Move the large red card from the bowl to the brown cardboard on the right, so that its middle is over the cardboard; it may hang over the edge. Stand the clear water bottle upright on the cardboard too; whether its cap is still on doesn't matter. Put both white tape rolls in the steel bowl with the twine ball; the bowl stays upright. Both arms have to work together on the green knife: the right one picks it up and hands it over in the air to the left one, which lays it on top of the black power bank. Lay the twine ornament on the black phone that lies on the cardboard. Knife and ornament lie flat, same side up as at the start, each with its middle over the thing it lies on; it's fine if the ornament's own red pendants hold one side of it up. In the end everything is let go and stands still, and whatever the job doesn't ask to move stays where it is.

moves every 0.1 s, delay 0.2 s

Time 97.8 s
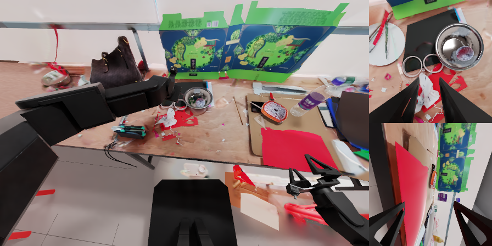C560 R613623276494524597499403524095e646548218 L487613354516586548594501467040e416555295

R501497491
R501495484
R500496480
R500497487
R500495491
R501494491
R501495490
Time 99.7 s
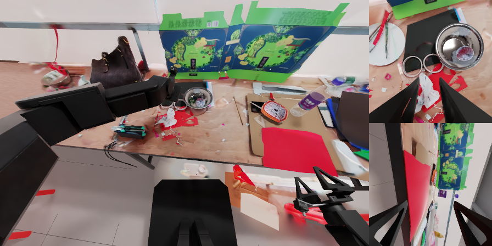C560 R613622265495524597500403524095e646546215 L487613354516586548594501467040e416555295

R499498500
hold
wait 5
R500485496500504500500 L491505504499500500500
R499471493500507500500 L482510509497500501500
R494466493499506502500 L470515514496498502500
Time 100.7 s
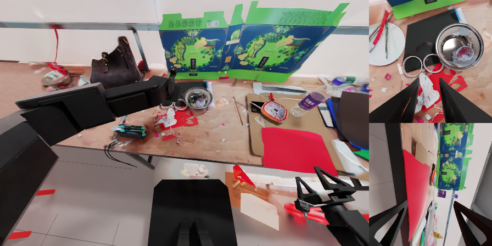C560 R614621265496524597498403524095e647544216 L487613354516586548594501466040e415554295

R493468496500506503500 L466517517496498502500
R493474496501505503500 L471515515496498501500
R494485498 L471514516496497501495
R495494500 L471514516496498501495
R498498501 L472512516497498501500
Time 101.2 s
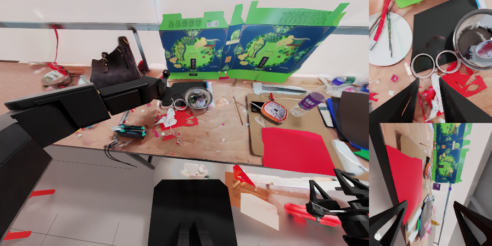C560 R614608261507524597501403524095e649536218 L475622359514590541594501465039e412553294

R498498501 L475513516497497501500
R498498501 L481513515498497501500
R498498501 L487512514
R498498501 L497507508
L507507505
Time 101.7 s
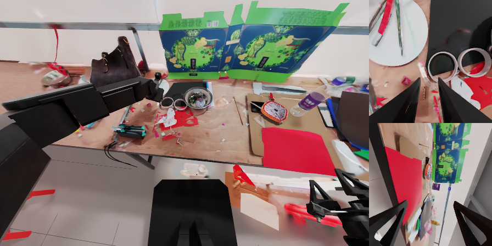C560 R613608261507524597501403524095e649535218 L461630365511592537594502467035e412553294

L513508504499502498500
L512509504
L509509503
L508507501
L509508500
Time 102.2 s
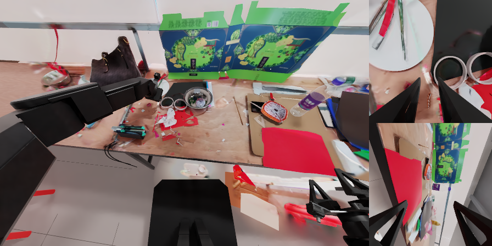C560 R613607261507524597502403524095e649535218 L460633369511592537595502467035e414554295

L511509499
L511510499
L511509498
L510506498
L510504497
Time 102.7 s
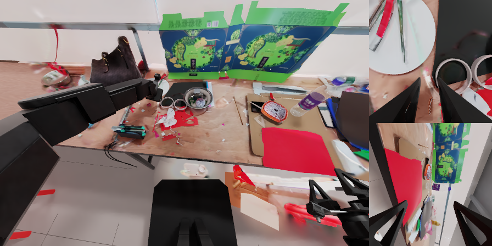C560 R613607261507524597502403524095e649535218 L460636370511592537595502468035e416555296

L510503497
L511503496
L511503496
L510502497
L506500499
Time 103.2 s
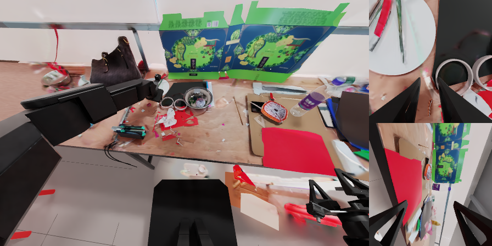C560 R613607261507524597502403524095e649535218 L461637370511592537595502468035e417556296

L502499500
hold
hold
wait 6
L500499500500499500465
L500499500500500500465
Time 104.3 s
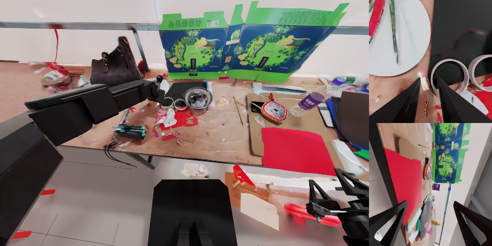C560 R613607261507524597502403524095e649535218 L463637370512592536594501467035e418556296

L501498500500500500480
hold
hold
hold
hold
